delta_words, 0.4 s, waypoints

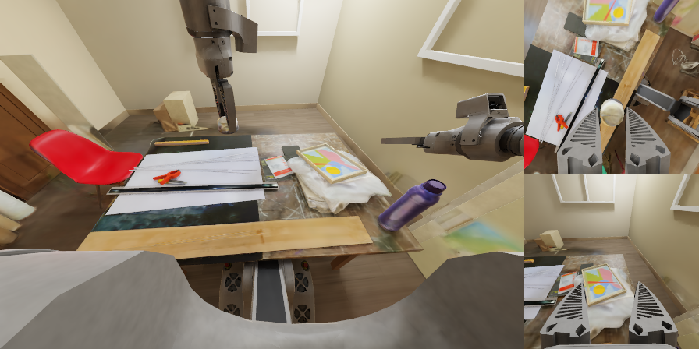R 489 291 453, 1 55 83, 100 -1 0, 119. L -98 197 405, 0 100 0, 49 0 -87, 61. Base. Head 0 45. Camera 708, 0 71 70, 100 0 0

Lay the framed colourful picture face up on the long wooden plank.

R left 112 down 55 away 76 tipnear 4 ccw 10 tipleft 12 open 1 L tipaway 0 close 41 B500500500 E500500
